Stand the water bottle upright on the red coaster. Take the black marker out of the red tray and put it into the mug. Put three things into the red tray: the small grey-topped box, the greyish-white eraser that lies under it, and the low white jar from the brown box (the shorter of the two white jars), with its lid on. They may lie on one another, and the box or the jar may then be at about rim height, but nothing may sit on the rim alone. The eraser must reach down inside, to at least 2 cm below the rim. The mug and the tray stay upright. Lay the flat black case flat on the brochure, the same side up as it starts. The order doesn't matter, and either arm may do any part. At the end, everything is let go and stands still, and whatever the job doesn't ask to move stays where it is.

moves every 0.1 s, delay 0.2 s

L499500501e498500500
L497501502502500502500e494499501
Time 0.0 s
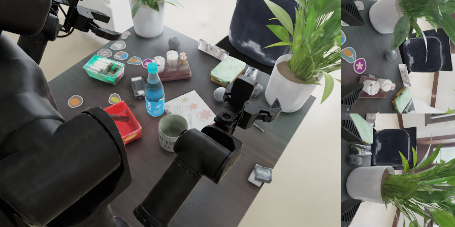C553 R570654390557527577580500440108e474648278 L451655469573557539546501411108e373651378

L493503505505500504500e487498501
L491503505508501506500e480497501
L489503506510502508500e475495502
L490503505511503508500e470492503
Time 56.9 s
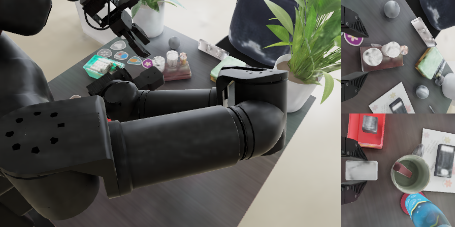C553 R474673358514599509559499420040e532586316 L479669455557582504506500400072e363591438

R475504528500502500490
R477505528500503500490e474498535
R478506527e476495531
R484503525501502499490
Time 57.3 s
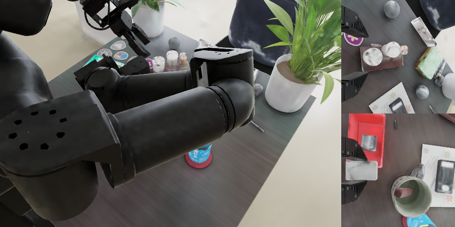C553 R464675370514599509556500417040e523588330 L479669455557582504506500400072e363591438

R487503520
R489503515
R491503512500501501490
R492503509
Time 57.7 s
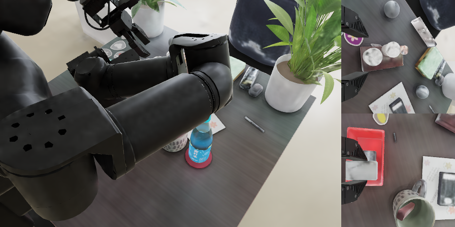C553 R459676379515598510555500416040e516587338 L479669455557582504506500400072e363591438

R493502507e491496509
R494502506500501500490e492496508
R497501507
R496502506
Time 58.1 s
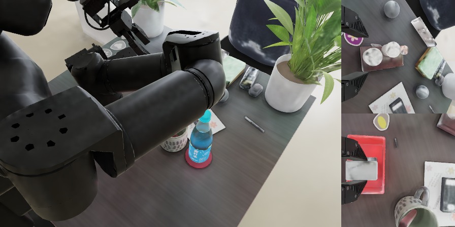C553 R457677382514599509553500415040e513588341 L479669455557582504506500400072e363591438

R495502506
R496501504
R498500501
hold
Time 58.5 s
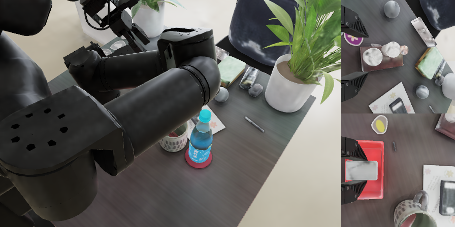C553 R456678385515598509553500415040e511588342 L479669455557582504506500400072e363591438

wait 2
R499509499 L507511499
R498518499 L513521499
R499515498 L508519497
R500513498 L505518498
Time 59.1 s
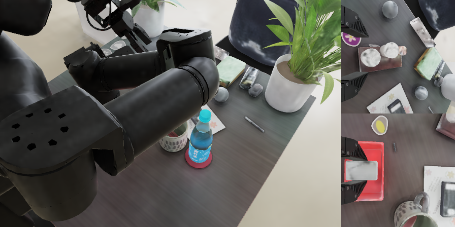C553 R455681385515598510553500415040e510589342 L482671455558581504506501400072e365592438

R500515500 L509517499
R500516499 L508519497
R499512499 L505514499
R500509500 L504512499
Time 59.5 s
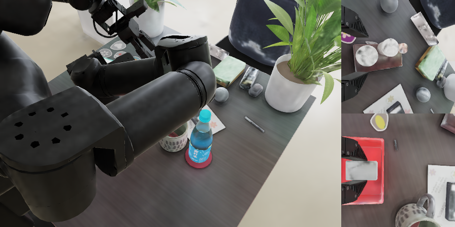C553 R455686384515598509553500415040e509592342 L485677454558582504506501400072e369595438

R500508500e499510497 L504511499
R500507500e499510497 L503511499
R500507498 L502509499
R500505500 L502509498
